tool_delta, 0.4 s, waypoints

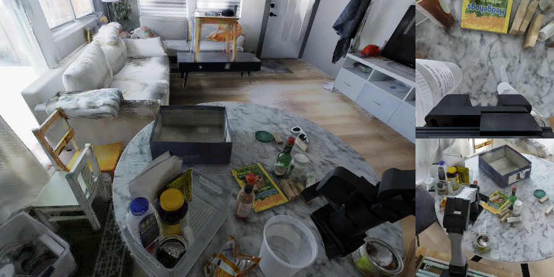R 336 517 217, -11 98 17, 88 2 47, 16. Camera 583, 3 62 79, 100 -5 0

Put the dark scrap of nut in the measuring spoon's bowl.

R487505554496494503499
